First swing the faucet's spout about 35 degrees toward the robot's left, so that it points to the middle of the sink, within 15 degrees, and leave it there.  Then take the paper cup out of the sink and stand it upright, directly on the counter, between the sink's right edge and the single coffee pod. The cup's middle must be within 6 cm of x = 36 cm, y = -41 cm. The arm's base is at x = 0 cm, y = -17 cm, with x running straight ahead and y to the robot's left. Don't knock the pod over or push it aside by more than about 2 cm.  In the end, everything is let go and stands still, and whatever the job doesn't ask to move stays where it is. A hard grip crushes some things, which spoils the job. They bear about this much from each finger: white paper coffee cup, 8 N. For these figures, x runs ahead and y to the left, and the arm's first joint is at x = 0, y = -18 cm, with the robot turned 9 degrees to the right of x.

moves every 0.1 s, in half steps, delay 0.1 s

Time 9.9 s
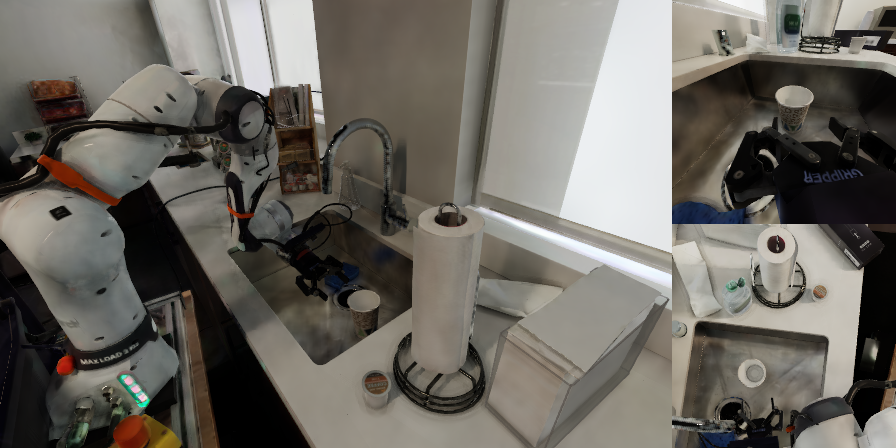C530 R490657425570535438434499425088e436526415

R502540504506494505500
R502540504506494505500
R502540504506494505500
R502536504506494505500
R499530504506494505500
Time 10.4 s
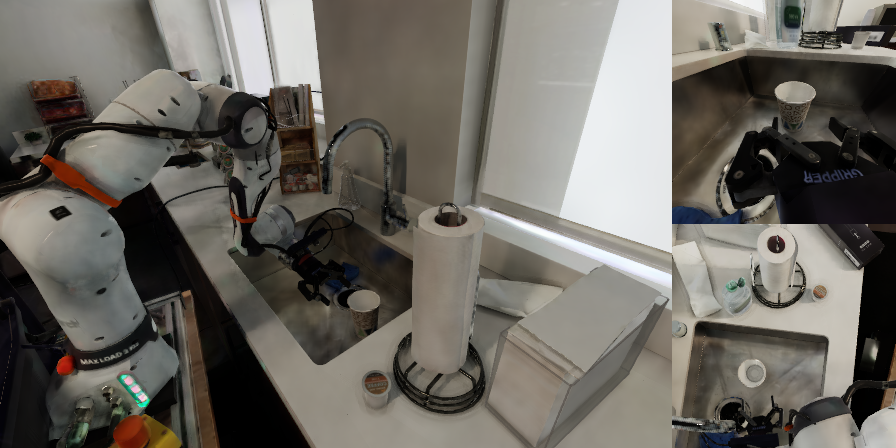C530 R491660424571535438434500425088e437528416

R496526507506494505500
R495522509505494507500
R496520510505494507500
R495520509505494507500
R495518506503494506500
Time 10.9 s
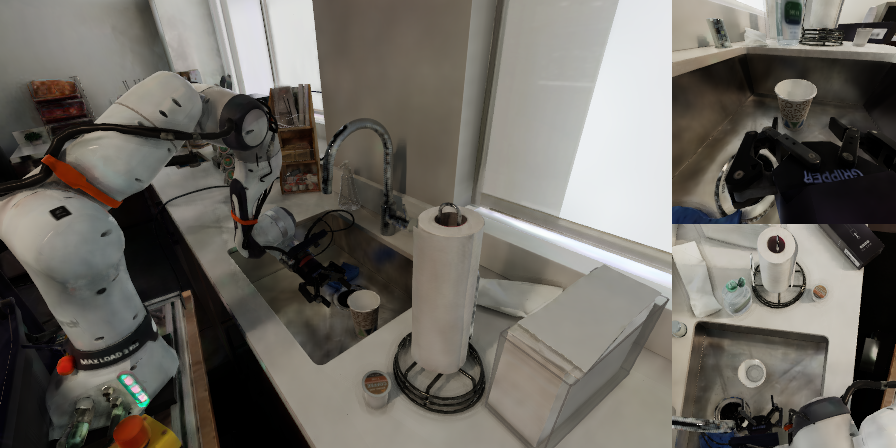C530 R491662425571536439435500424088e437529416

R496512502502496504500
R497506497
R498502496
R498498496
R498496496
